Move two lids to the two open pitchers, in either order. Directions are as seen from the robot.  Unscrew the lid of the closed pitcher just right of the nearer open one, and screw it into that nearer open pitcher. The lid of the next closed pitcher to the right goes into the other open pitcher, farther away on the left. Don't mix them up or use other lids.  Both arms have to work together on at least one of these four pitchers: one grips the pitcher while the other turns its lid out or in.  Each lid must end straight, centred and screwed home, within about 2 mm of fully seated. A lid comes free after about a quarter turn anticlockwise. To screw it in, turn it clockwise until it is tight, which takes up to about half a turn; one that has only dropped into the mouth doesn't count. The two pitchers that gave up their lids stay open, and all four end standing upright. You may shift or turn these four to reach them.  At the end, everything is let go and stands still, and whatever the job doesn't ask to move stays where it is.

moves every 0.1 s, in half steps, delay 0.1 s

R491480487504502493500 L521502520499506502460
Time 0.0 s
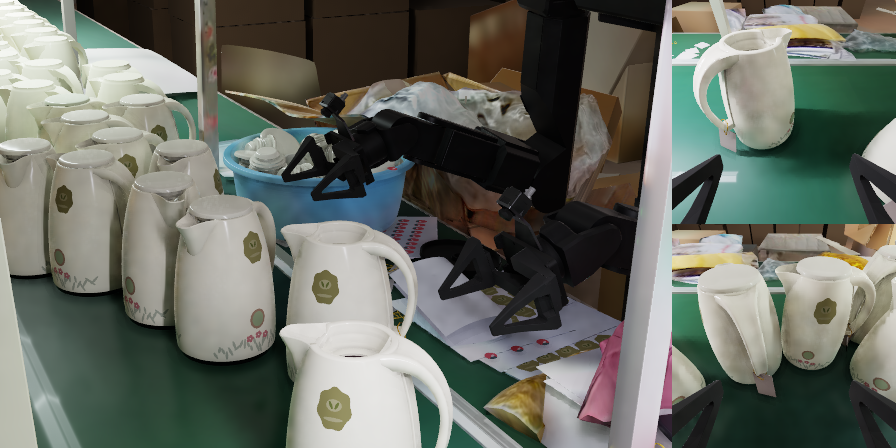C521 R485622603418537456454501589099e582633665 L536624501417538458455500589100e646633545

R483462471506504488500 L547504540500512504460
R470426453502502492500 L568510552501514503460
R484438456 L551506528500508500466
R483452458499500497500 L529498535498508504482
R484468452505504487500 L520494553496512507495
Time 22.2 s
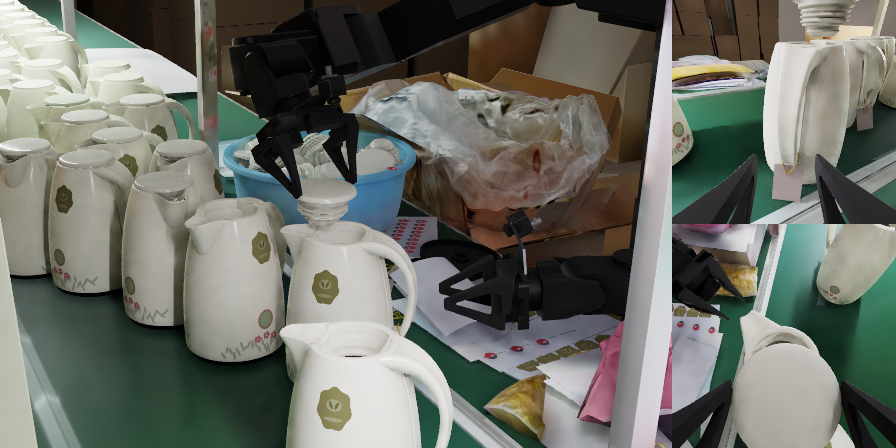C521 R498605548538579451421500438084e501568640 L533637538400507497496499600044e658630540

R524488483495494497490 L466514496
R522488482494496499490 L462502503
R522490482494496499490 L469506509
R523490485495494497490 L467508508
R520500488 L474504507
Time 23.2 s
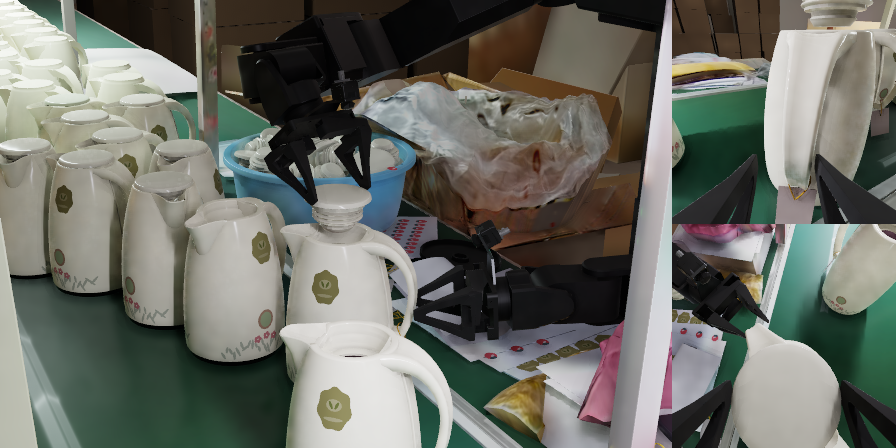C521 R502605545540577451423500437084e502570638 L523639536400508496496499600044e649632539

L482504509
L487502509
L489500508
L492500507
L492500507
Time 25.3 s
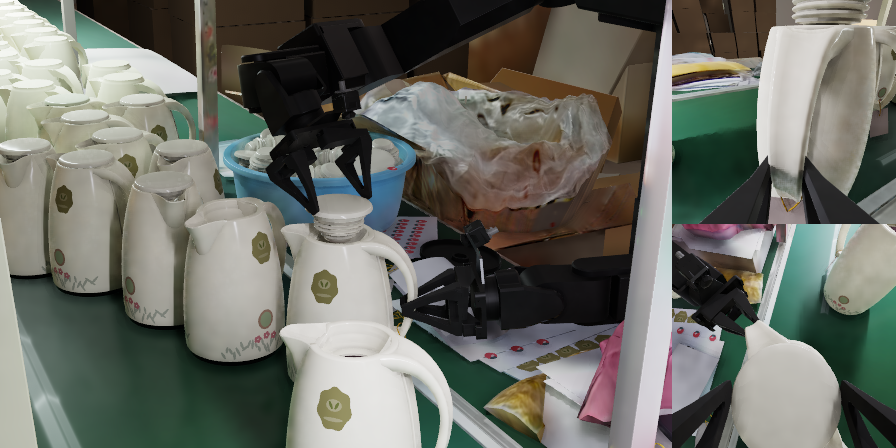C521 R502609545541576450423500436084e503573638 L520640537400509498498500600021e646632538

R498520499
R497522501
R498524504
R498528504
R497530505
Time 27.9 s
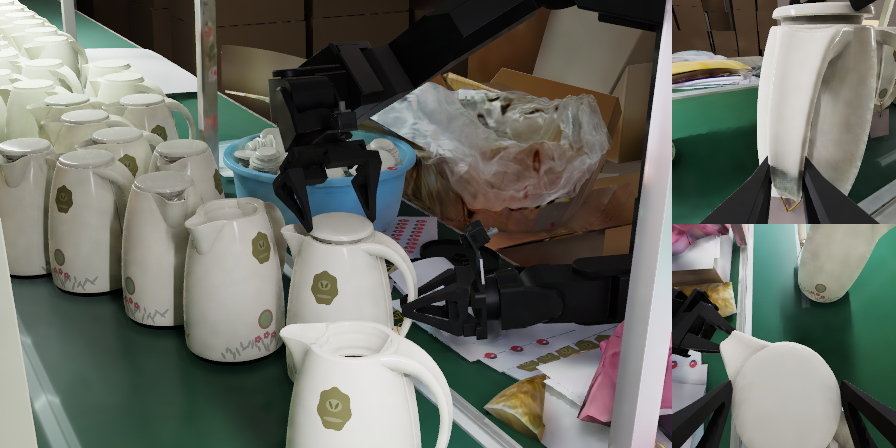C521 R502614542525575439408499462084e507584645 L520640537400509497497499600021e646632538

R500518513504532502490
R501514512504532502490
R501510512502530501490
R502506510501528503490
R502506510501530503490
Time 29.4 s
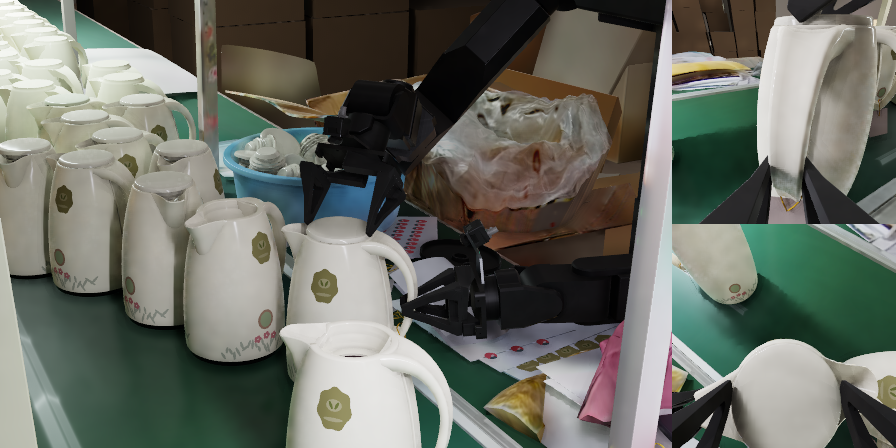C521 R500616543469576442412500547083e522606644 L520640537400509498498500600021e646632538

R506508505503530499490
R507508504502530501490e503502477
R504508504502530501490e501496476
R507508504504526500490
R504508500503528499490
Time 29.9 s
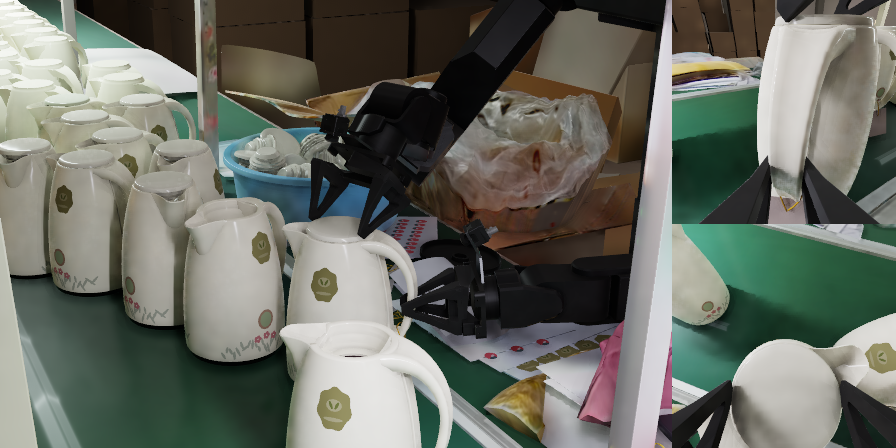C521 R500616544453575453430501571083e525608637 L520639538400509499499500600021e646632538

R505508498503528499490
R506508496503528499490
R506508496503530499490e502490461
R506508496503530499490e502490461
R504508496507526499490
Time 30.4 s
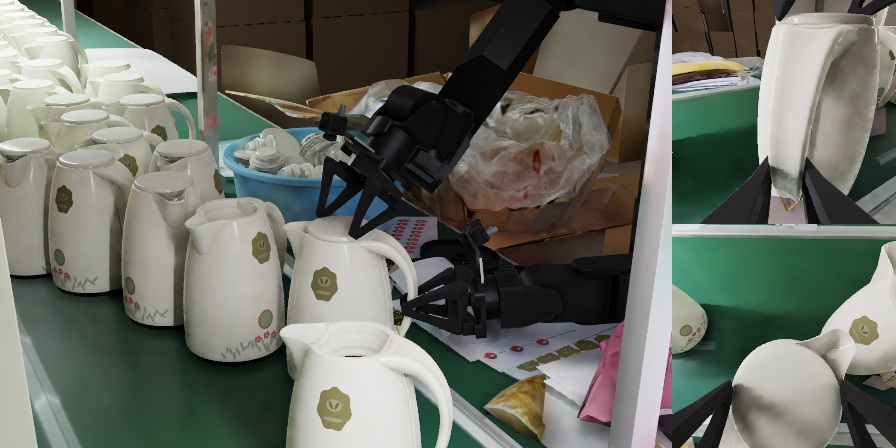C521 R499616545442575468453502589083e529610627 L520640538400509499498500600021e646632538

R505510494505516498490
R519534503494514477460e588548468
R494520512504504496460
R499518506504502497464
R500500500500500500479
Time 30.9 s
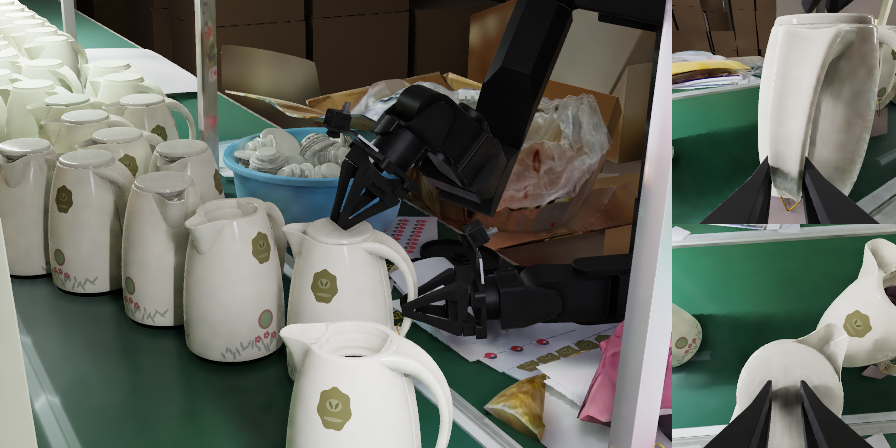C521 R500614544439575474462501592012e545619618 L520640537400509498498499600021e646632538

hold
hold
hold
R500492500
R500492500
R503494499
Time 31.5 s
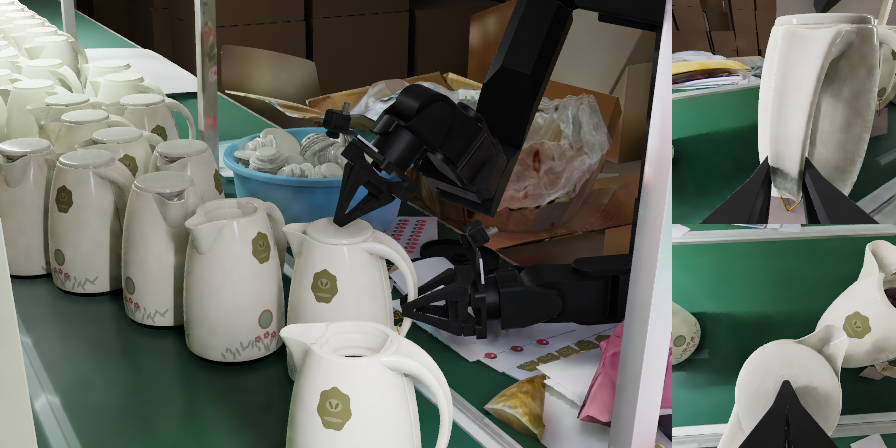C521 R500614544439575474461500592000e545619618 L520640537400509498498499600021e646632538

R504496497
R501494498
R501496498
R500496500
R500496500
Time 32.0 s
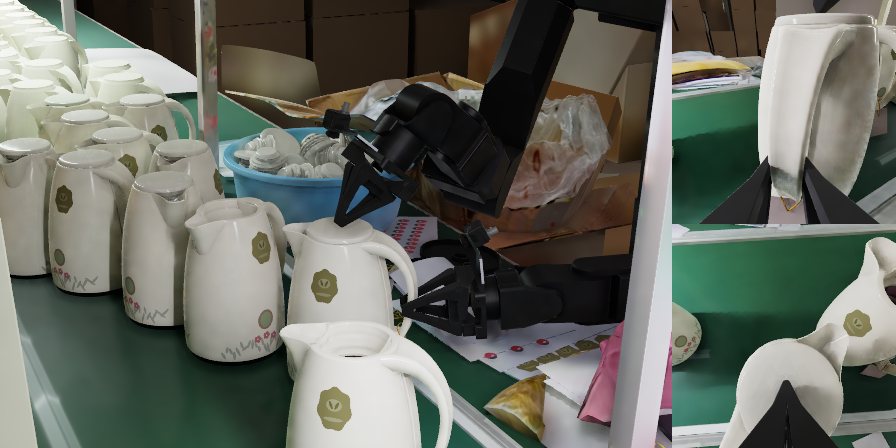C521 R500614544439575474462501592000e546619618 L520640537400509498498499600021e646632538

R500496500
R500496500
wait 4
R500500500500500500540
R500500500500500500540
R500500500500500500540
R500500500500500500540
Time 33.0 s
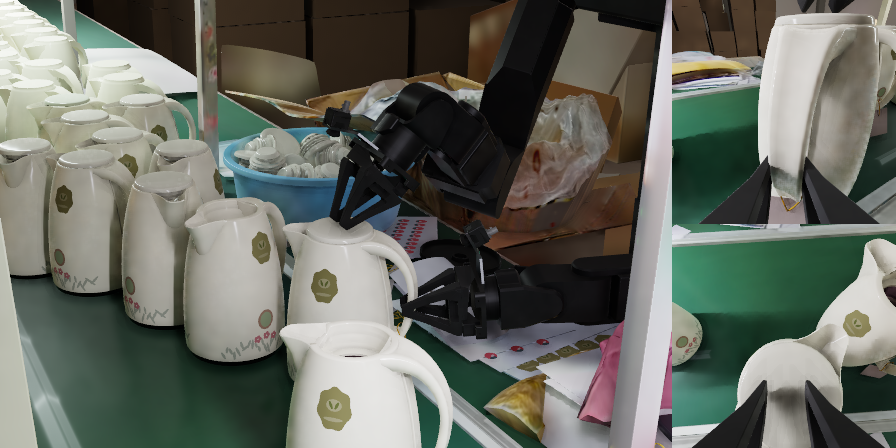C521 R500614544439575474462501592036e547619618 L520640537400509498498499600021e646632538

R500500500500500500540
R500500500500500500540
R500500500500500500527
R500500500500500500513
hold
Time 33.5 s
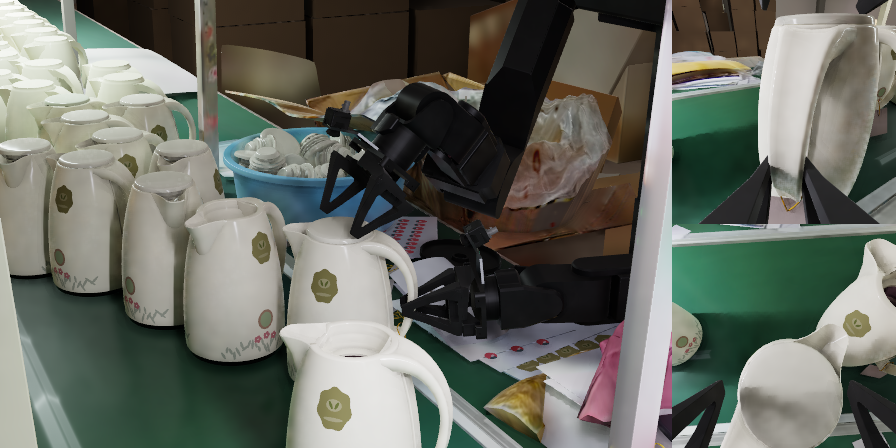C521 R500614544439575474462501592097e547619618 L520640537400509498498499600021e646632538

hold
hold
R499494502499486502500
R497486505500472504500
R489482517503468504500
R482486522506468501500
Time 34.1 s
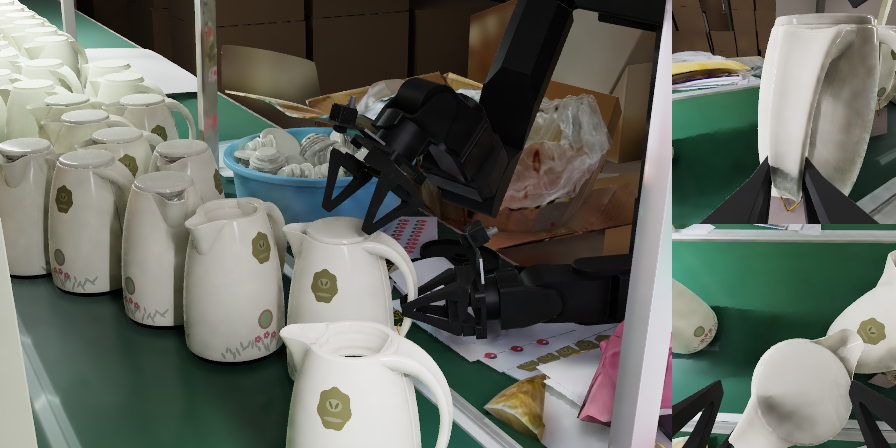C521 R502612542444575465449502586099e545619620 L520640537400509498498499600021e646632538

R481484515504468502500
R477478511500466504500e437472553
R473482513501468507500e434468559
R471486517504468509500
R487490509504464506500
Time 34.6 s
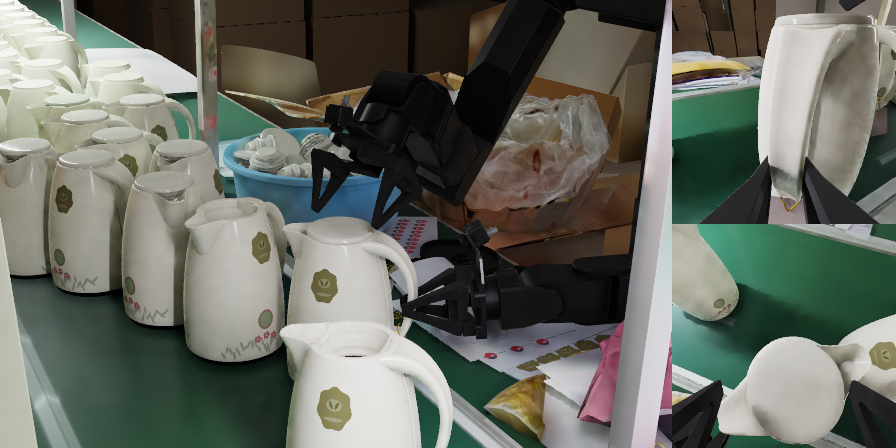C521 R502612543461577450424503565099e535616632 L520640537400509498498499600021e646632538

R484490510501466507500
R478490513502466505500
R472490515502468505500e435448553
R466490514504470506500e433440549
R465504520509468509500
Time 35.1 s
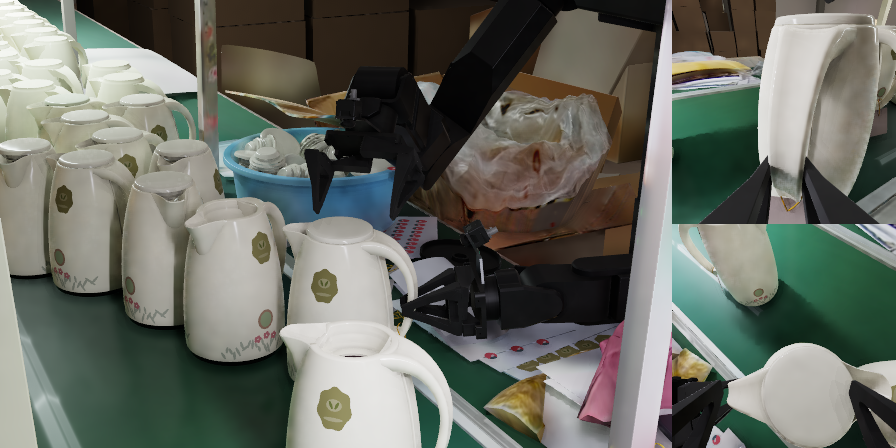C521 R505610542480575437406504534099e527611642 L520640537400509498498499600021e646632538

R474516512507468504500
R476526512508470502500
R469520513508486502500e462456526
R465518516507502504500e471466521
R477518515507502504500
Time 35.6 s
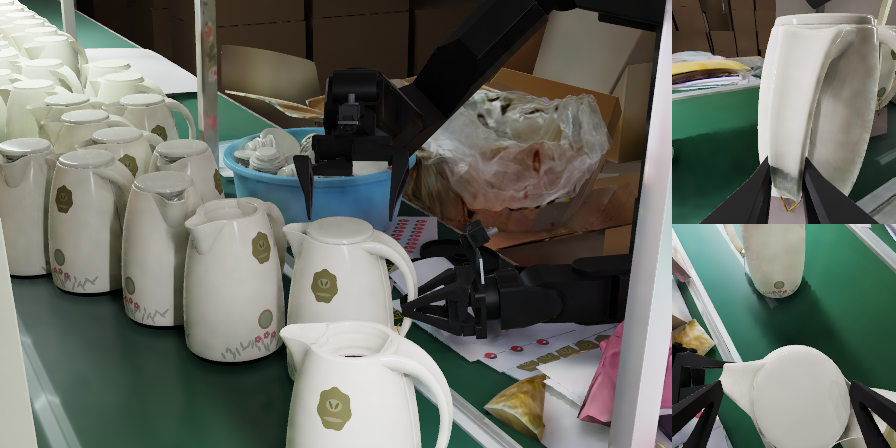C521 R504612543495575434400501509099e519603647 L520640537400509498498499600021e646632538

R482520513
R480524512
R480522512
R481518515506502501500
R481514515505502503500
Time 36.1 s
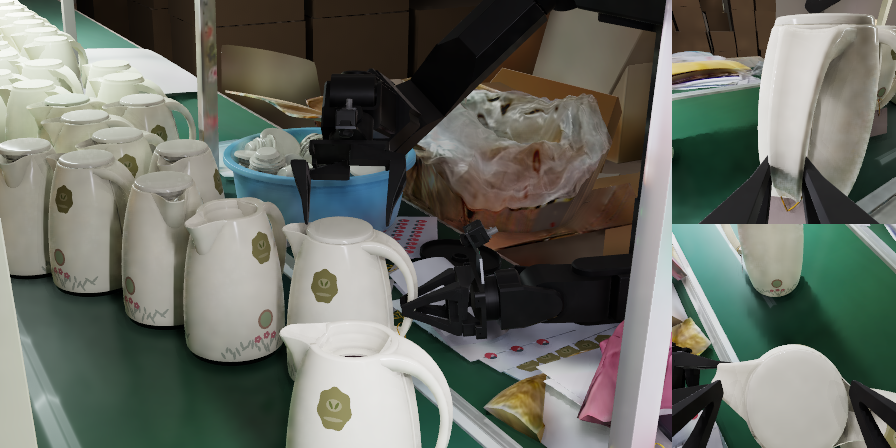C521 R503613542495575434400501509099e518601648 L520640537400509498498499600021e646632538

R481512515506504501500
R481512515506504501500
R482512513
R485510512
R492506507
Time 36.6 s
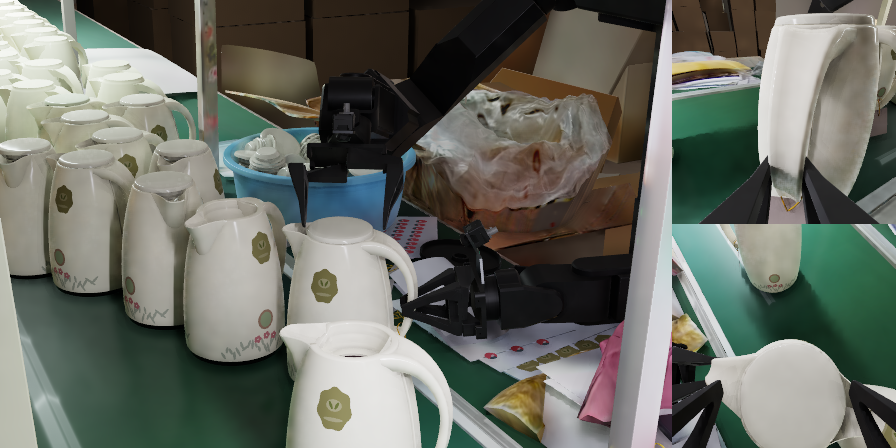C521 R502615544494576435400500509099e517601649 L520640537400509498498499600021e646632538

hold
hold
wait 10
R498500499500500500488
R498498499500500500488
R500498500500500500493
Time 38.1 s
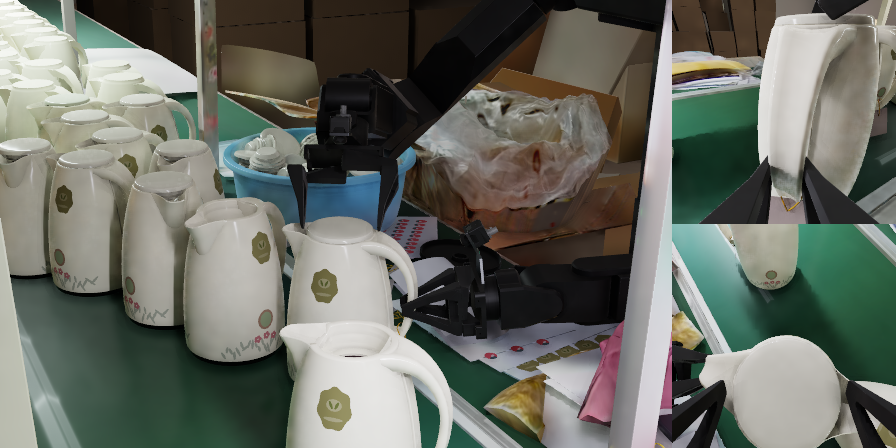C521 R501616544494577436400500510090e517601650 L520640537400509498498499600021e646632538

hold
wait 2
R503506499
R503512499
R502516501
R501516503
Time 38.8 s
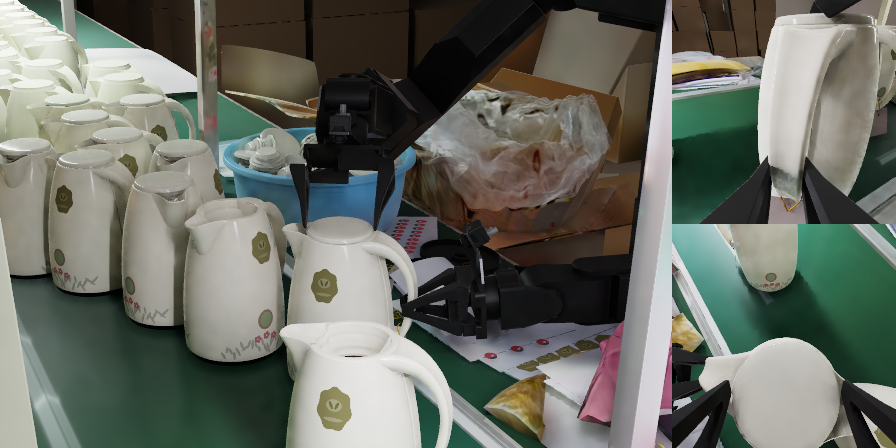C521 R501615544494576435400500510087e517600650 L520640537400509498498500600021e646632538

R501514503
R503512504
R503512504
R501508503
R501506503
R501506503
R499506502500500500460
R499506502500500500460
R499506502501502498460
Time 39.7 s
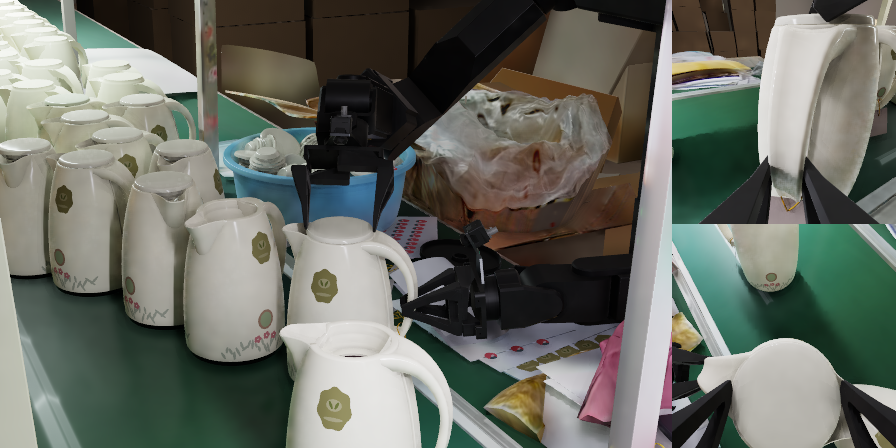C521 R501616544494576435400499509084e517601650 L520640537400509498498500600021e646632538

R499506502501502498460
R499506502500500500460
R498504504501514498490
R497502505501528498490
R501502503500532500490
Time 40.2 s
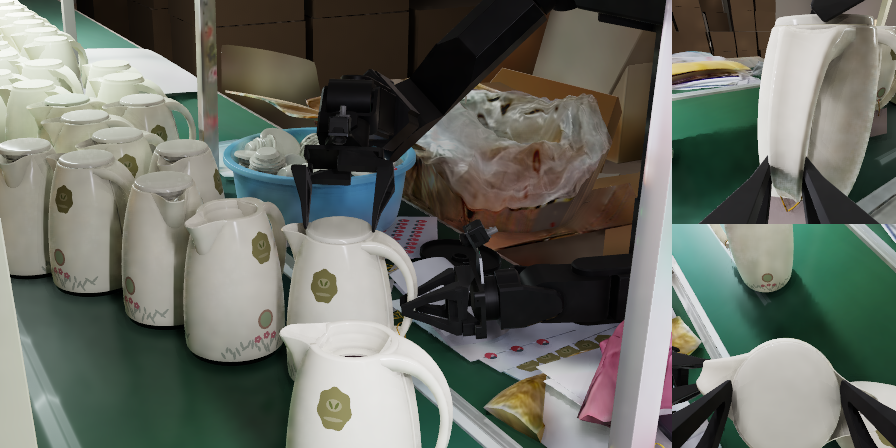C521 R501616544489576436401499516084e518602649 L520640537400509498498500600021e646632538

R503504504501532498490
R503504504501532498490e516518486
R502504501499532497490e513514484
R501502503500532500490
R504504502501532498490
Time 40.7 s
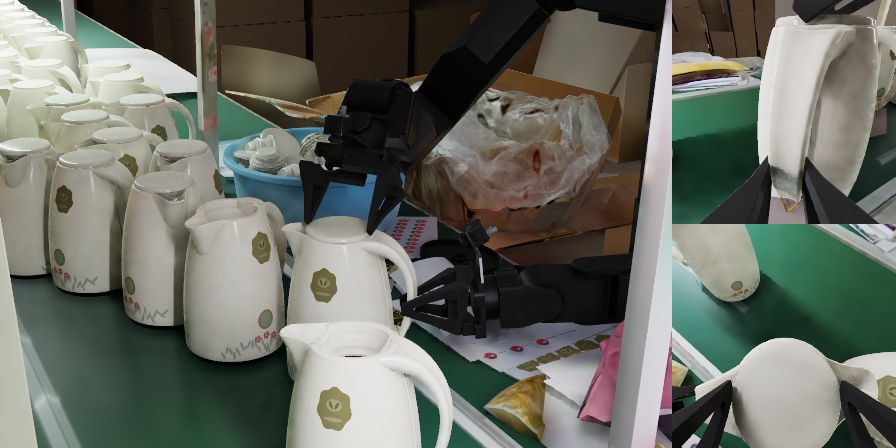C521 R500616544471576442410499545083e522606645 L520639538400509498498500600021e645632538

R504504500501532498490
R500500500500500500490
R500500500500500500490
R494496508503508499490 L500498504
hold
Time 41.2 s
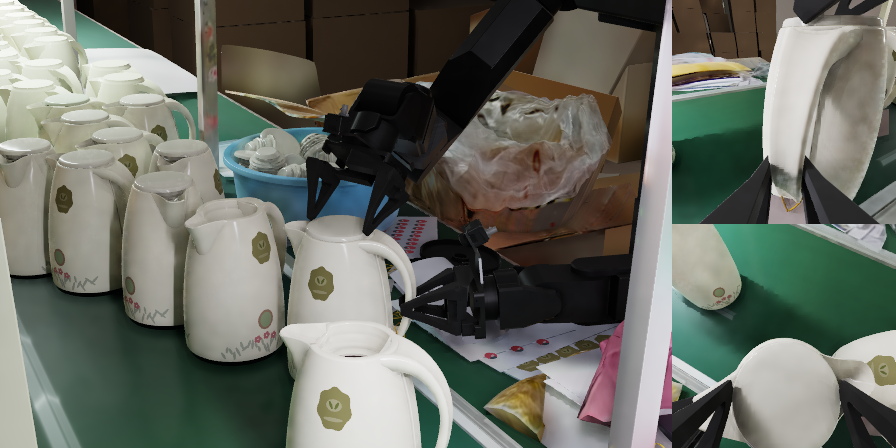C521 R500615545462576447418498557083e525609642 L520639537400509498498500600021e645632538

hold
R500502496499510497490
R502504492497516496490
R504504493497518496490
R500500500500500500490 L500500504
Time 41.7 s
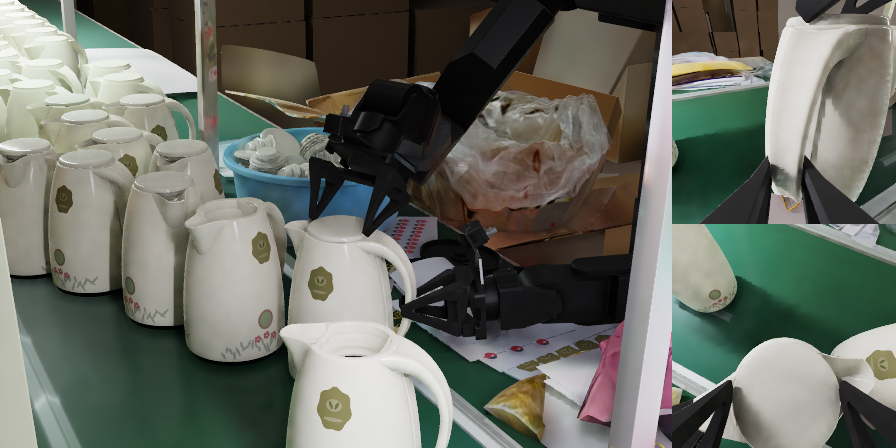C521 R500615545459576450422498562083e526609640 L520639536400509496496500600021e645632538

R500500500500500500490 L500500509
R498498504 L500500509
L500500509
L501502507
L501502507
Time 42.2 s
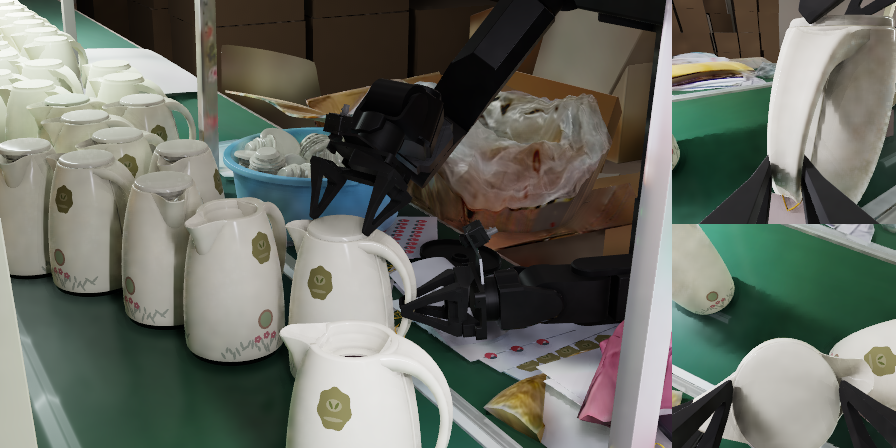C521 R500615545458576450422498563083e526610640 L520639536400509496496500600021e645632538

R498496499500502500518 L501502507500502500524
R498496499500502500518 L501502507500502500524
R499498497498500499517 L500502504500500500521
R503494495 L499500493500498500505
R504494496 L499498493
